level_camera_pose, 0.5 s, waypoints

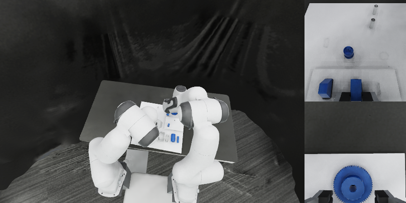R 213 1159 650, 0 100 -1, 98 -1 -19, 49. L 4 1179 537, 8 91 41, 98 0 -18, 11. Camera 1215, 2 85 53, 100 -2 0
R553790412500600499598499481049 L501795384508591541598500482011

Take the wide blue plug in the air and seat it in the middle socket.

R553795413500600499598500481049 L501794384507591540598500482026
